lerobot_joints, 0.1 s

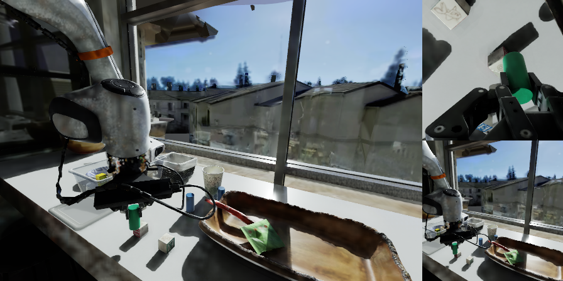R joints -76 1 74 -162 68 164 -120, 368 -15 83, 19 27 -94, -79 62 1, 29. Camera 89 -414 389, 84 49 -22, 51 -86 2
{"j1.pos": -76.0, "j2.pos": 0.5, "j3.pos": 74.4, "j4.pos": -161.6, "j5.pos": 68.5, "j6.pos": 163.8, "j7.pos": -120.3, "grip.pos": 33}

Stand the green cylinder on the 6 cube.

{"j1.pos": -74.2, "j2.pos": 10.0, "j3.pos": 72.0, "j4.pos": -159.5, "j5.pos": 64.2, "j6.pos": 171.2, "j7.pos": -120.0, "grip.pos": 0}
